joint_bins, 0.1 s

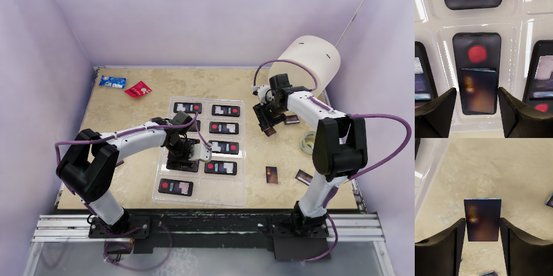R joints 9 107 77 -40 -5 -19, 384 -239 66, 31 14 -94, 48 -88 2, 44. L joints -37 98 59 -41 16 59, 238 105 33, -5 -32 -95, -99 13 1, 54. Camera -111 11 859, 48 -1 -88, 0 -100 1

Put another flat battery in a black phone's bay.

137 139 143 121 122 109 88 128 126 131 123 128 128 172
